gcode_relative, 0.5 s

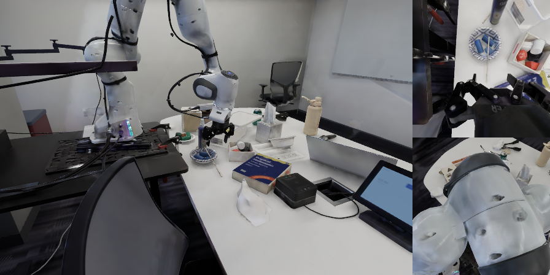R 383 -159 147, -2 27 -96, 100 0 -2, 88. Camera -42 -1002 580, 37 84 -39, 92 -40 0

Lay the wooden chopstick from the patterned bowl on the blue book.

G91 G1 X0.9 Y13.3 Z-61.0 A0.2 B-0.2 C-0.1 S28.9
